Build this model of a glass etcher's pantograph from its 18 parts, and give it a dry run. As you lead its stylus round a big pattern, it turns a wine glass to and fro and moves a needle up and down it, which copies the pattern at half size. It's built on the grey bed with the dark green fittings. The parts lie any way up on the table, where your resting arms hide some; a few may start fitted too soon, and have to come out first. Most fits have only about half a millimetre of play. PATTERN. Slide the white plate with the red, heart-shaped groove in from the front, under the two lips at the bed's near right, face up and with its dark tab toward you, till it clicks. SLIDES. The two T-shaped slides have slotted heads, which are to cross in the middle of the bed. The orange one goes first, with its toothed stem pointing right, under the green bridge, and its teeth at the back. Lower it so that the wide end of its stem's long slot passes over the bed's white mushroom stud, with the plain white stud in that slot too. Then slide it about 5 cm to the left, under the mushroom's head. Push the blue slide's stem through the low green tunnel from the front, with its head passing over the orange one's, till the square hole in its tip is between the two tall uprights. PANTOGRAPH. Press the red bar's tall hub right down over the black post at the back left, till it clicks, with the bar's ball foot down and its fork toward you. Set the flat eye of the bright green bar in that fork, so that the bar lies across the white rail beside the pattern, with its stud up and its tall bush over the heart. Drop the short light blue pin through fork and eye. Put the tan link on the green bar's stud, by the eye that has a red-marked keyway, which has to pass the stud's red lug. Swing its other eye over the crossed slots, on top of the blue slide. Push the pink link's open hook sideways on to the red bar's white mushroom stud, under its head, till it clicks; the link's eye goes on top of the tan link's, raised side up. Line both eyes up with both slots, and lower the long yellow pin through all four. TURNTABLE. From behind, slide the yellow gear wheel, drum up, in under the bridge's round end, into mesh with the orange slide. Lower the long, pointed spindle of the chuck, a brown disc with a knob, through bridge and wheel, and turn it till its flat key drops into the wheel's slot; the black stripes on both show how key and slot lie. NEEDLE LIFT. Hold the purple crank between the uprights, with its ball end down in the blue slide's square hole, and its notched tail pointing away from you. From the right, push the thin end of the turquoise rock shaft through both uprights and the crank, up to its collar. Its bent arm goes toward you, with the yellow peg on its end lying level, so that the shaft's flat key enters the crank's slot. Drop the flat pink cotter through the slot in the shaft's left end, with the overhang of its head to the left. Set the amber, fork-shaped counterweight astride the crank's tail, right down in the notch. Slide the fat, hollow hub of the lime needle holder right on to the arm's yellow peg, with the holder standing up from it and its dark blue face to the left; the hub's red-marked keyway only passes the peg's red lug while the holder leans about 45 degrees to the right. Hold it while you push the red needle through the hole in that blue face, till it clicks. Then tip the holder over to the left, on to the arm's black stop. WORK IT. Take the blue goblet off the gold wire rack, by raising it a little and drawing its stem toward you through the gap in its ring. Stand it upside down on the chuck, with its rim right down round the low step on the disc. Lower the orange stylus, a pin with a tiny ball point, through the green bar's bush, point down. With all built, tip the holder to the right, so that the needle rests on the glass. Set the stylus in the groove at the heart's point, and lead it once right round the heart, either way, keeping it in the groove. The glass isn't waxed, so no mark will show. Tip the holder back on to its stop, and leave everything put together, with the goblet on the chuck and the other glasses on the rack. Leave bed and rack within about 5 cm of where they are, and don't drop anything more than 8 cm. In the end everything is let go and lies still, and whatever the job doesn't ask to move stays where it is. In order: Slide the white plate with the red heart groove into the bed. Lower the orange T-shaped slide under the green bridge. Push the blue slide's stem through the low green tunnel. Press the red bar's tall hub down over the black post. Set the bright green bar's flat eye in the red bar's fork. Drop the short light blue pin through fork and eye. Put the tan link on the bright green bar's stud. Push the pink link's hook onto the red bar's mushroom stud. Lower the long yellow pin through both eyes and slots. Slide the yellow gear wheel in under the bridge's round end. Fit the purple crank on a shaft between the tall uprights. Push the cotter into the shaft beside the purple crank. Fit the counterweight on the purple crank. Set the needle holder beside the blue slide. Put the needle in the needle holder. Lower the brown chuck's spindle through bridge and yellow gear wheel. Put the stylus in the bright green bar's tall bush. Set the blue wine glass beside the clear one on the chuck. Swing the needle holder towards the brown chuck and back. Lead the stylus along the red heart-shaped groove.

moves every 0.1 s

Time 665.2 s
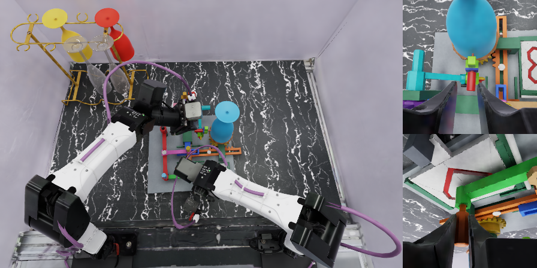C568 R511694287506599513413499548015 L497667325586550511507510401026

L502499500
L502500501
hold
hold
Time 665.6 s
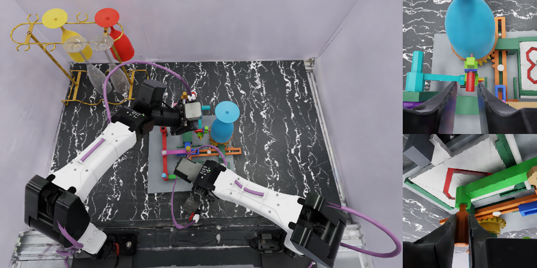C568 R511694287506599513413499549015 L497666324586550510506510401026

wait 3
R500500498499500500490
R500500496
R500500493498500500490
R499500490
R499499487
R499499484
R499500482
R500500481
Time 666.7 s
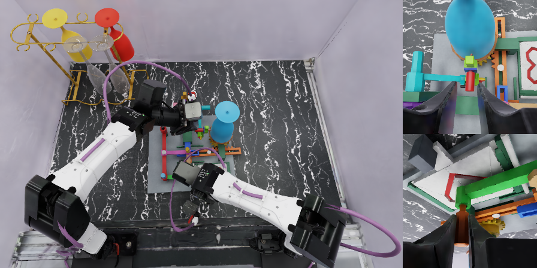C568 R510694285506599513412499548015 L497666324586550510506510401026

R501500484
R502499484
R502498485
R502498486
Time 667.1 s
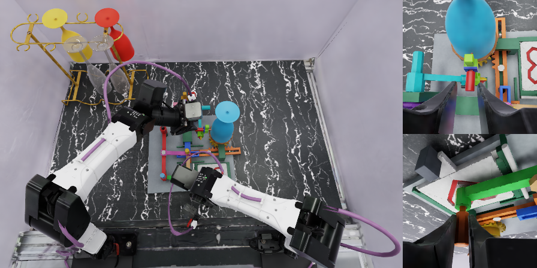C568 R510694283507599513412500548015 L497667324586550510506510401026

R502498485
R503497486
R503497489
R503497492
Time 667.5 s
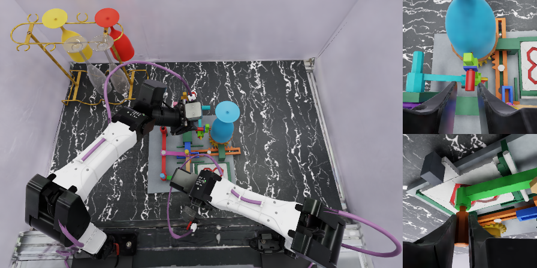C568 R510694281507599513412500548015 L497667325586550510506510401026

R503497493
R503497493
R503497493
R503497493
R503497494
R503497494
R503498494
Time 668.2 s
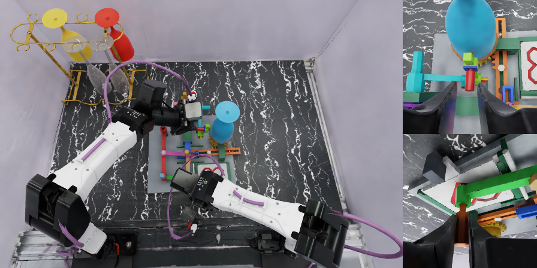C568 R510693280505599512413499549015 L497667325586550510506510401026

R503500495
R503502497
R503502499
R503502500
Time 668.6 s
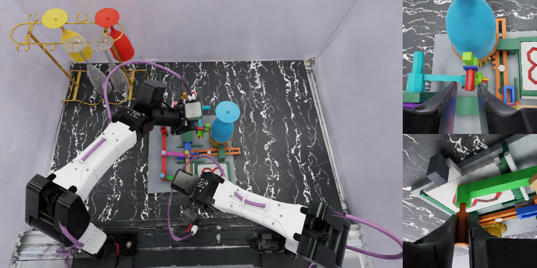C568 R510693279505599512413499549015 L497667325586550510506510401026

R502501500
R502501500
R502501500
R502501500
R502501500
R502501500
R502501500
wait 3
R501501501
R501502501
R501503501
R500504501
R500505501
R499505501
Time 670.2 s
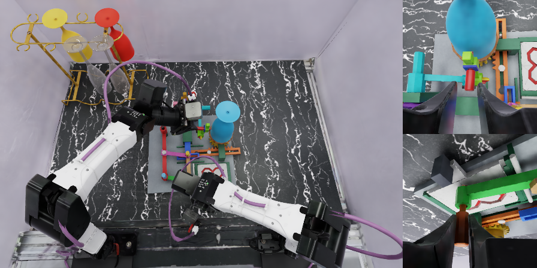C568 R511694279507599511413501549015 L497667325586550510506510401026

R498506501
R497506502
R496506502
R497506502
R497506502
R497506503
R497506502
R497506502
R497506502
R497506502
R497506502
R497506502
R497506502
R497506502
R497506502
R497506502
R497506502
R496505503
R496503503
R495503503
R494502503
R494503503
R494503503
R495504503
R495504503
R495505503
R495506503
R495506503
R496506502
R496506502
R496507502
R496507503
R496506503
R496506502
R496506502
R497506502
R497506502
R497506502
R497506502
R497506502
R497506502
R497506502
R496504502
R495502502
R495500502
R494499503
R493498504
R492498504
R492498504
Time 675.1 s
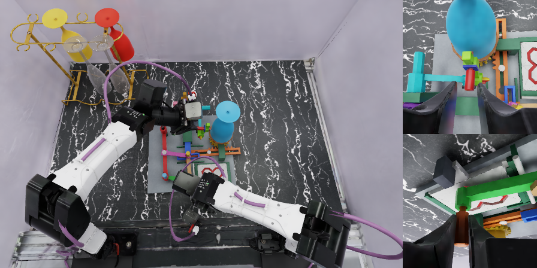C568 R511694279507599511413501549015 L497667325586550510506510401026

R492499504
R492499504
R492500505
R492501504
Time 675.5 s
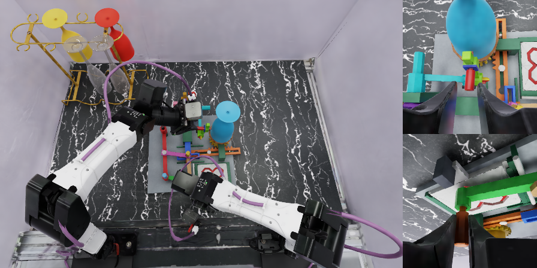C568 R511694279508599510413502549015 L497667325586550510506510401026

R493502504
R494503503502500503490
R494504503502500503490
R495505503502500502490
R495506502502499502490
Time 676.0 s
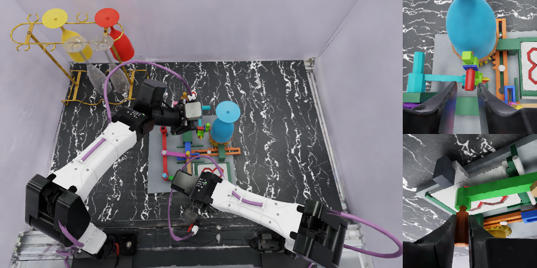C568 R511694279508599510413502549015 L497667325586550510506510401026

R496506502502499502490
R496506502502499502490
R496506502502499502490
R496506502502499503490
R496506502501499503490
R496506502
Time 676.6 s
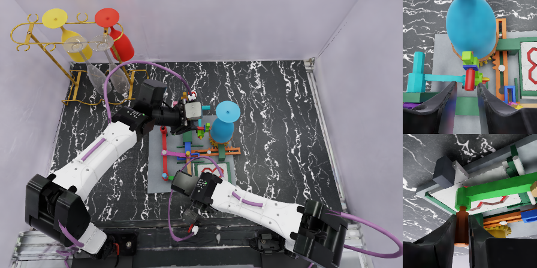C568 R511694279508599511413502549015 L497667325586550510506510401026

R496506502
R496506501
R496506501
R496506501
R496506502
R496506502
R496506501
R496506501
R496506501
R497504501
R498502500
R498500500
R498498500
R498497501
R497496501
R497496502
R496496502
R495496502501499503490
R494496502501499503490
R494496502501499503490
R494496503501499503490
R494496503501499503490
R495496502501499503490
R495496502
R495496501
R495496501
R495496501
R496496502
R498496502
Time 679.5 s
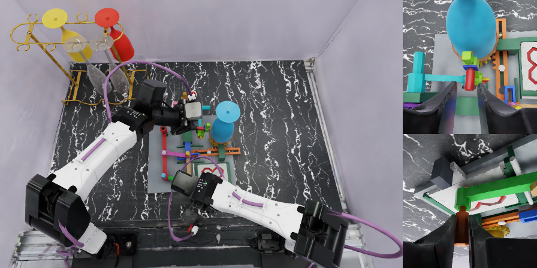C568 R511694279507599511413501549015 L497667325586550510506510401026

R498496502
R498496501
R499497501
hold
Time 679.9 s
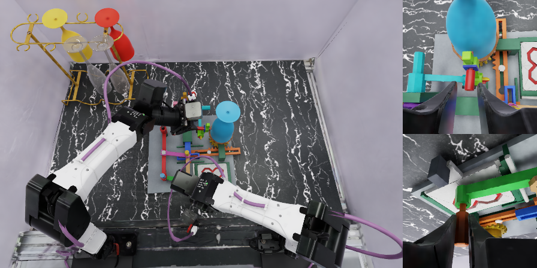C568 R510694279505599511412499548015 L497667325586550510506510401026

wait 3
R502500501500501499490
R503500502
R503501502
R504501503500502499490
R503502502
R503503502
R503504501500501498490
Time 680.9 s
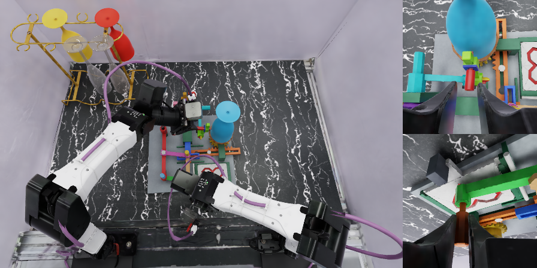C568 R510693279505599511413499549015 L497667325586550510506510401026

R503505501
R503506501499501497490
R502507501499501497490
R502508501499501497490
R503510500498501496490
R503511500498501496490
R503512500498501495490
R503512500498501496490
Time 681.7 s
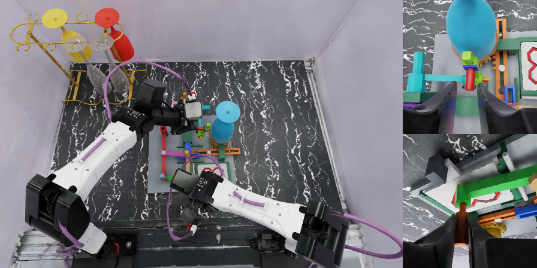C568 R509693280505599511413499549015 L497667325586550510506510401026

R503511500498501496490
R503510500499501496490
R503510500499501496490
R503510500499501496490
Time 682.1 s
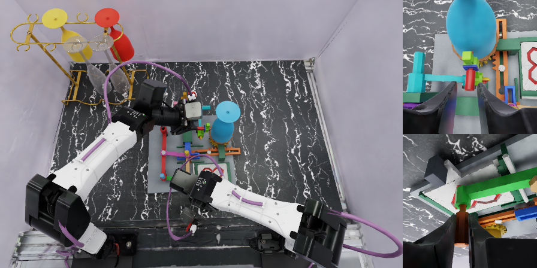C568 R509694280507599511413500549015 L497667325586550510506510401026

R503509500499501497490
R503505500
R503502499
R503501499
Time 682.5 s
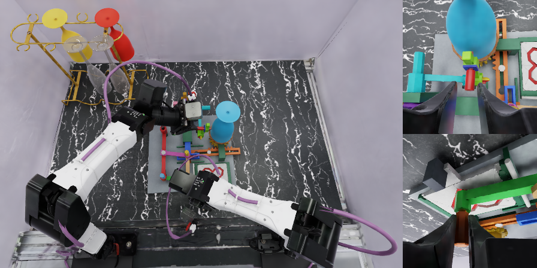C568 R509696280508599511413502549015 L497667325586550510506510401026

R503501499
R502501499
R502501499
R502501499
R502501499
R502501499
R502501499
R502501500
R502501500
R503501498
R504501496501500502490
R505501496
R505501495
R504501497500499499490
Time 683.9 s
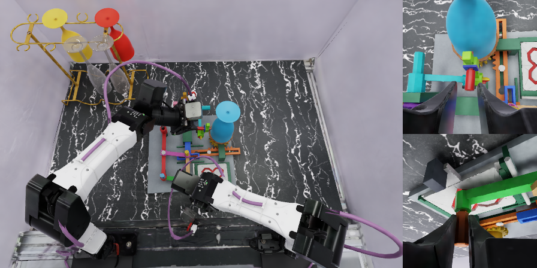C568 R510696280505599512413498549015 L497667325586550510506510401026

R503501498500498498490
R503500499
R503500500
R505500501
R507501503
R508501504
R510501505
R510501505500497498490
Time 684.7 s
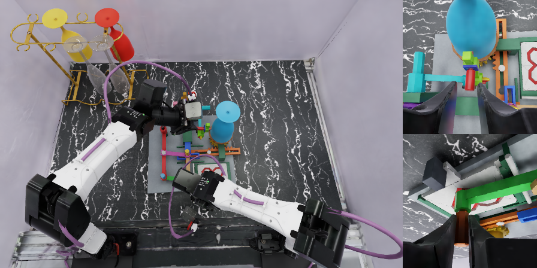C568 R510696280504599511413498550015 L497667325586550510506510401026

R512501506500497498490
R513501508501497497490
R514501509501498496490
R515501510502499496490
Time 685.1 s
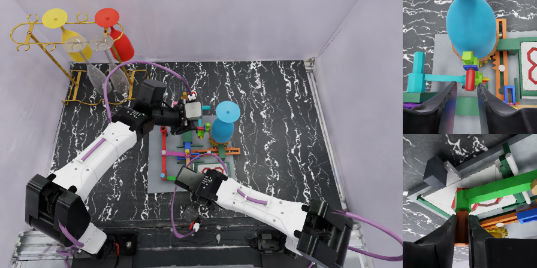C568 R510696281502600510413497548015 L497667325586550510506510401026

R517501512502499495490
R518501513503499495490
R519501514504499494490
R521501515504500494490
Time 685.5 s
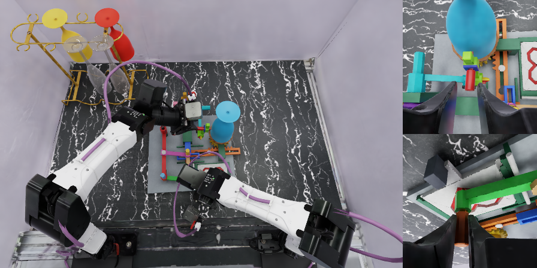C568 R511696281500600508412496547015 L497667325586550510506510401026

R522501517505500493490
R523501518505501493490
R525501519505501492490
R527501521506502492490
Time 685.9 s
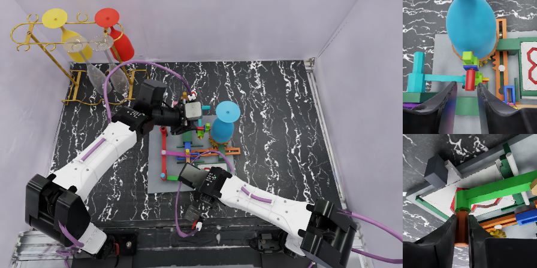C568 R511696281498600506411496546015 L497667325586550510506510401026

R528501522506503492490
R530501523507504491490
R532501524507505490490
R532501524508505490490
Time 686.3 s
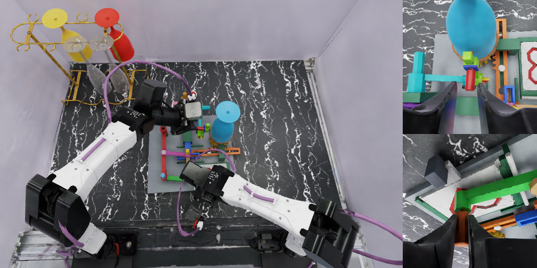C568 R511695281496600504411495545015 L497667325586550510506510401026

R532501524508505489490
R532501524509505489490
R532501524509505488490
R532501524509505488490
R532501524509505488490
R532501524509505488490
R532501524509505488490
R532501524509505488490
R532501524509505488490
R532501524509505488490
R532501524509505488490
R532501524509505488490
R500500500500500500490
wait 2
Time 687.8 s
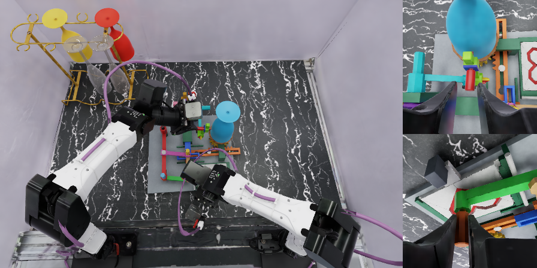C568 R511695281495600503411494545015 L497667325586550510506510401026

R502500501
R502500501
R501500500
R500500500500500500490
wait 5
R503499501501502498490
R504499502502503497490
R504499501503503497490
R503499501503504496490
R503499501504504496490
R502499501504503495490
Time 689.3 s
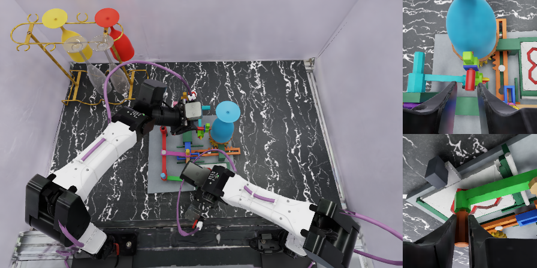C568 R511695281496600504412495547015 L497667325586550510506510401026

R502499501504503495490
R502498501505503494490
R503498502505503494490
R502498502504502494490
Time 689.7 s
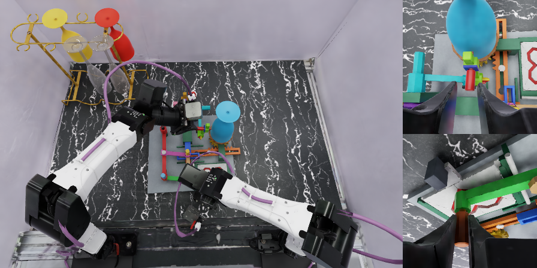C568 R511696280498600507413495549015 L497667325586550510506510401026

R502498501504502494490
R501498500503502494490
R501498500503501494490
R500498500503500494490
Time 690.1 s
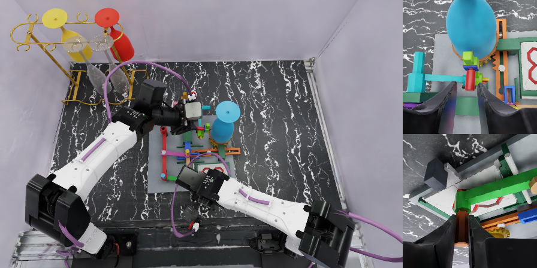C568 R510696280501600509414496550015 L497667325586550510506510401026

R499498500503499495490
R499498499502499495490
R499498499502499496490
R498499499501499497490
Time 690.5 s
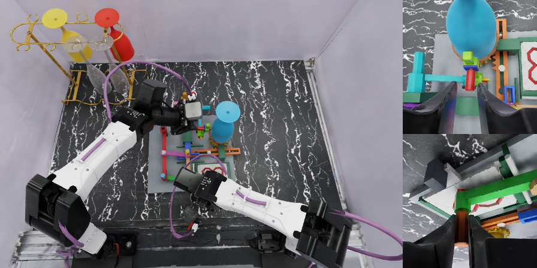C568 R510696280502599510414497550015 L497667325586550510506510401026

R498499499501498497490
R498498499501498497490
R498498499501498497490
R498498499501498497490
R498499499
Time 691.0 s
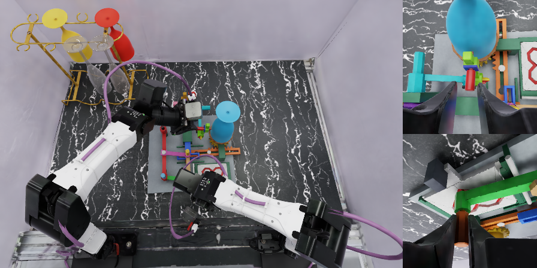C568 R510696280504599511413498550015 L497667325586550510506510401026

R499498499
R499498500
hold
hold
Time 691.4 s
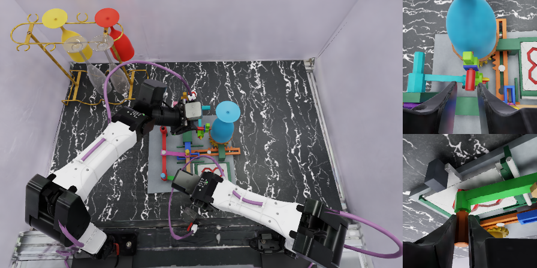C568 R510696280505599511413499549015 L497667325586550510506510401026

hold
hold
hold
R498499500
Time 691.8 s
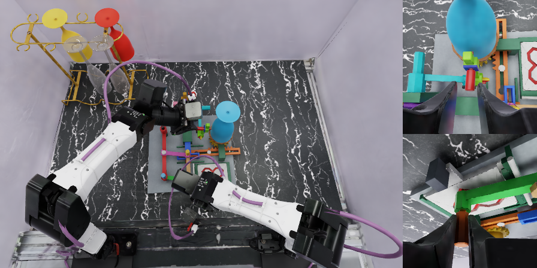C568 R510696280506599511413500549015 L497667325586550510506510401026

R496499501500500502490
R494498502499499503490
R492498503
R491499504
R491501505
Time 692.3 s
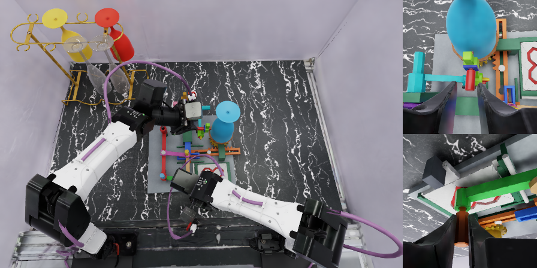C568 R509695280506599511413499549015 L497667325586550510506510401026

R491502506
R490502506
R489502507
R488502507500499503490
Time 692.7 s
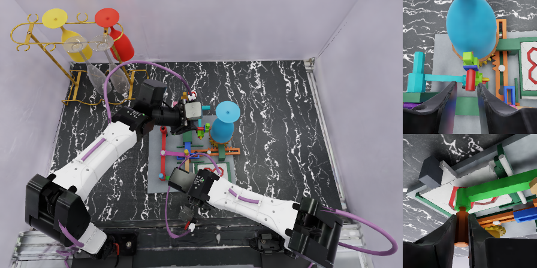C568 R508695281507599511413501549015 L497667325586550510506510401026

R488502508500499503490
R488502508500499503490
R488502509500499503490
R488502509500499503490
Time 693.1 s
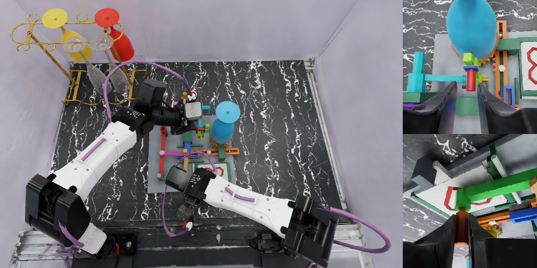C568 R506695281507599510413501549015 L497667325586550510506510401026

R488502509500499503490
R488502510500499503490
R488502510500499504490
R488502510500499504490
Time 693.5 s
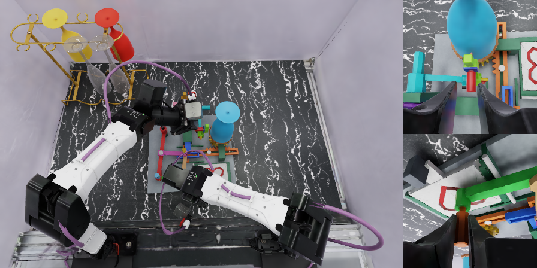C568 R505695283507599510413501550015 L497667325586550510506510401026

R489502510500498504490
R487502510500498504490
R486502511500498504490
R487502509500499504490
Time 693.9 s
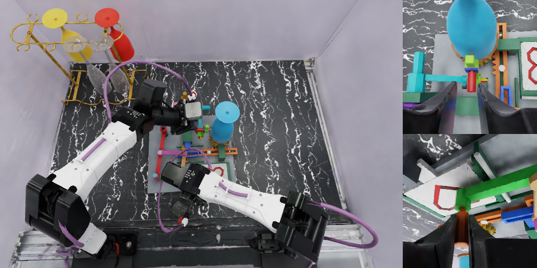C568 R503695284507599511413501549015 L497667325586550510506510401026

R490502508500499504490
R492502506500499504490
R493502505500499504490
R493502505500499504490
R493502505500499504490
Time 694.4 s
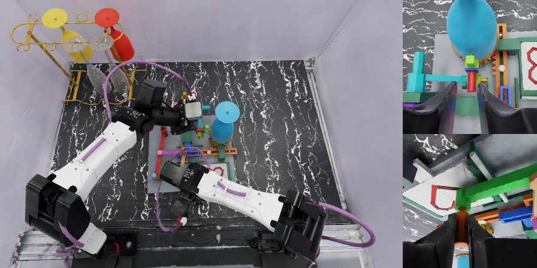C568 R503695285507599511413501549015 L497667325586550510506510401026

R493502505500499504490
R494502504500499503490
R495501502
R496501501
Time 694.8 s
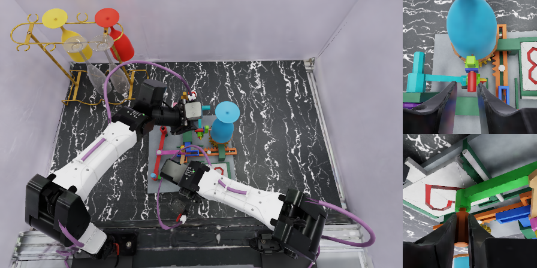C568 R501695286505599511413499549015 L497667325586550510506510401026

R497501500
hold
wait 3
R499499502
R499499505500500499490
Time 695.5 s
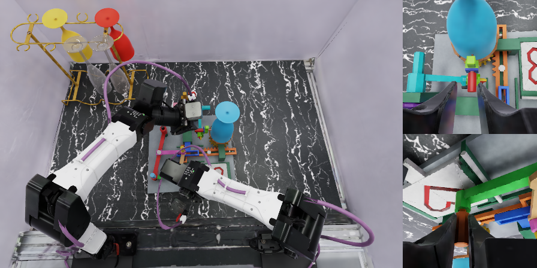C568 R501695286504599511413499549015 L497667325586550510506510401026

R499499507
R499499508
R499499507
R499498507
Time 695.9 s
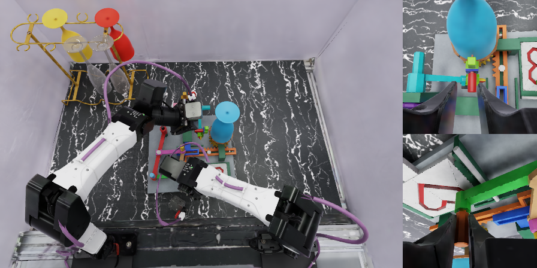C568 R500696288505599510413499549015 L497667325586550510506510401026

R500498507
R500498507
R502498506
R504499506
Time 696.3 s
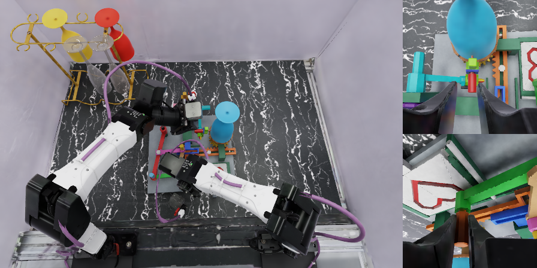C568 R500696290504599510413499549015 L497667325586550510506510401026

R506499505
R507499506
R508499507
R510499509
